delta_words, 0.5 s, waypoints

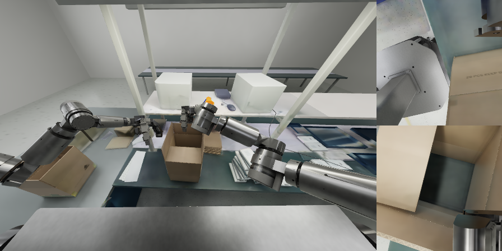R 4 444 505, -24 88 -42, -35 -48 -80, 121, tips -60 -30 152, -100 -165 147, -78 -189 142, -5 -90 65. L -212 445 396, 35 69 -63, 1 67 74, 124, tips -62 49 146, -92 187 127, -70 214 122, -11 105 32. Base. Camera 860, 0 65 76, 100 0 0

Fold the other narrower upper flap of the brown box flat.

R left 5 down 5 near 25 tipaway 0 open 3t500500500i500500500m501502500r500500499 L down 1 open 1t499501500i501498500m501498501r500500500 B501499500
